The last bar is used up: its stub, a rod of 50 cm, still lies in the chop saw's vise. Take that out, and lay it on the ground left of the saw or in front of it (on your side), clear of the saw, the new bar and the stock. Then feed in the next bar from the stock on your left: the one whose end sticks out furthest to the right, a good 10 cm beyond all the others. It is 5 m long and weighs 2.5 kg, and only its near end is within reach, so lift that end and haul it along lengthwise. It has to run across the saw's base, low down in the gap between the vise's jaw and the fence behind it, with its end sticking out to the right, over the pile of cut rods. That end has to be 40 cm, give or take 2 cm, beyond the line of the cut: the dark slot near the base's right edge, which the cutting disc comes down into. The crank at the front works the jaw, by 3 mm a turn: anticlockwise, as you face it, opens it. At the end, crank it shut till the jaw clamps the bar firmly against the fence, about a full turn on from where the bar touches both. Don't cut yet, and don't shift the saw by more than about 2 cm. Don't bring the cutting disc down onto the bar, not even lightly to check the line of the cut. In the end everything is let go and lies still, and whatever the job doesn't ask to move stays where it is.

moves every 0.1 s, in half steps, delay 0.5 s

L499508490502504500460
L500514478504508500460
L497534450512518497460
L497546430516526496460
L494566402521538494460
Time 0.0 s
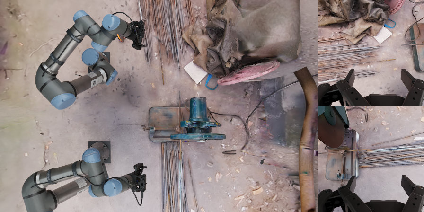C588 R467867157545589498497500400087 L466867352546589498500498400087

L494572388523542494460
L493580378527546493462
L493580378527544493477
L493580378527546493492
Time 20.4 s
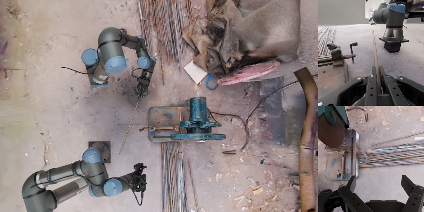C588 R467867157545589498497500400087 L445961266468517407405500533009

L496556500527500493492
L496556500527500491492
L496554500527500491492
L496544498519500494492
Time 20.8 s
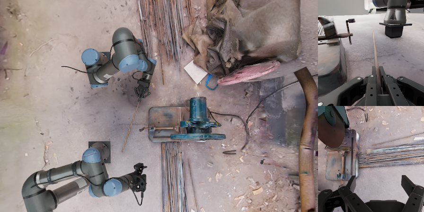C588 R467867157545589498497500400087 L445979266468525409406501533009

L496536500514500497492
L496526500
L496526500506500499492
L496516498
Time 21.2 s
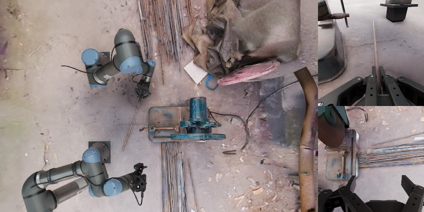C588 R467867157545589498497500400087 L445989266470542414406500533009

L498508500
L496500500500500502521
L496500500500500502521
L498500500500500500521
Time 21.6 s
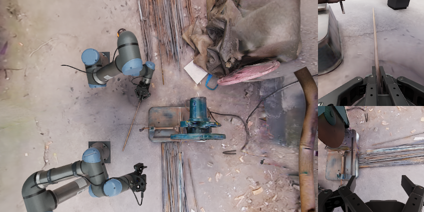C588 R467867157545589498497500400087 L445995266471549418406500533009

L500500500500500500513
hold
hold
hold
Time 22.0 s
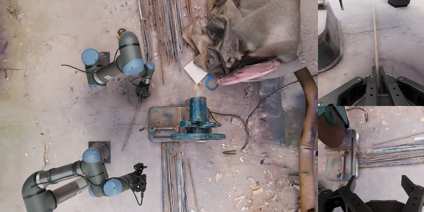C588 R467867157545589498497500400087 L445997266471550418406500533013

hold
hold
hold
hold
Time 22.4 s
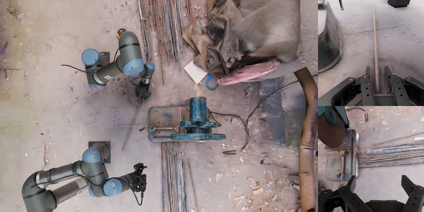C588 R467867157545589498497500400087 L445997266471550418406500533030

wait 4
L500488504504500498500
L503474506508498497500
L505442514517494494500
L508420517525490493500
L515404533529490491500
L521408542529490491500
L538424574521494494500
L550440595516494496500
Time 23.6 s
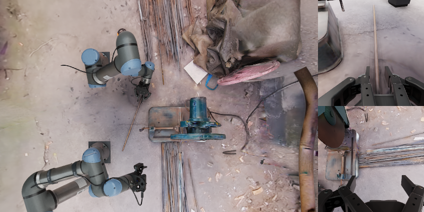C588 R467867157545589498497500400087 L445994267473553420405500532030

L567460622506498497500
L570470627
L573478635
L572480633
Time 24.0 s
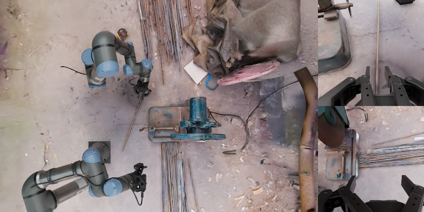C588 R467867157545589498497500400087 L448978273480567429404500526030

L578492627514494499500
L583504620530488499500
L575524585552480497500
L566536555562476496500
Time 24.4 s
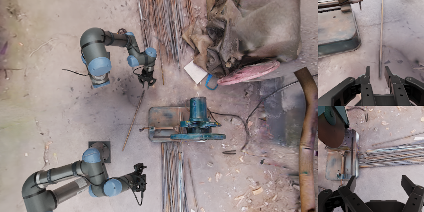C588 R467867157545589498497500400087 L460970294483571431403500525030

L555546528570472495500
L555546528570472495500
L547542523562474496500
L540536520556478496500
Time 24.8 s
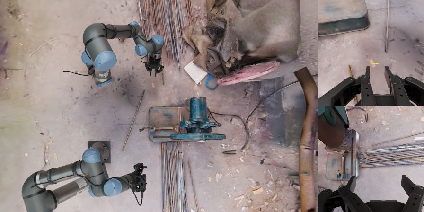C588 R467867157545589498497500400087 L474969316486578440402498520030

L528524515538486496500
L519518510526490497500
L509508505510496499500
L504504500
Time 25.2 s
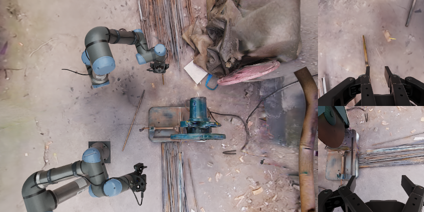C588 R467867157545589498497500400087 L485977323497597476400497502030

hold
hold
hold
L498510498
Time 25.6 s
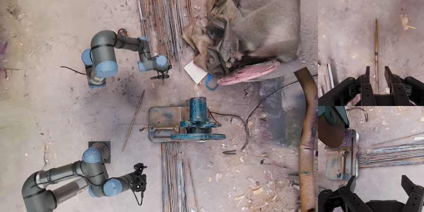C588 R467867157545589498497500400087 L490981326500600499400500493030

L498518498
L498538498
L496552496
L494562497
L493562495
L496550496
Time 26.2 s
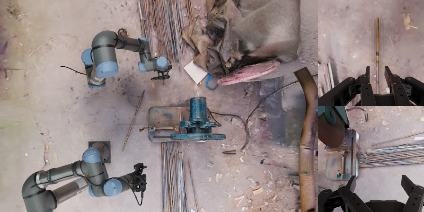C588 R467867157545589498497500400087 L490982326500600500400500492030

L496540496
L498528500
L498526500
L498522500
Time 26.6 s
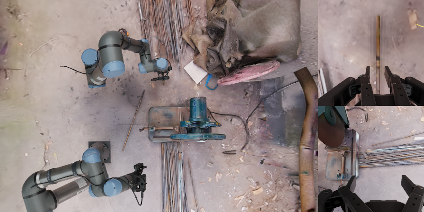C588 R467867157545589498497500400087 L490991326500600500400500492030

L500520500
L500512500
L500500500
L500500500
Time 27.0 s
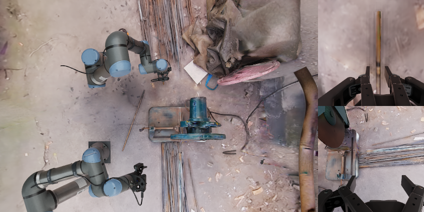C588 R467867157545589498497500400087 L489998325500600500400500492030

L492490499
L496492500
L500492500
hold
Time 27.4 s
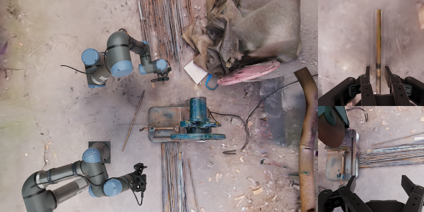C588 R467867157545589498497500400087 L490999325500600500400500492030

hold
hold
hold
hold
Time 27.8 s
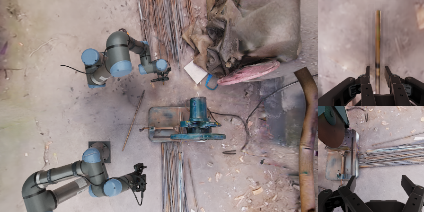C588 R467867157545589498497500400087 L489998325500600500400500492030

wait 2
L500500500500500500470
L500500500500500500470
L500500500500500500470
L500500500500500500485
L500500500500500500490
L500500500500500500490
L500500500500500500490
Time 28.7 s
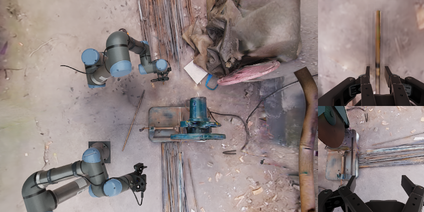C588 R467867157545589498497500400087 L489998325500600500400500492023

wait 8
L500498500500500498490
L502496500502500496490
L504490498501500490490
L506486495501500486490
L507480491500500480490
L507476489501500476490
L509470487503500470490
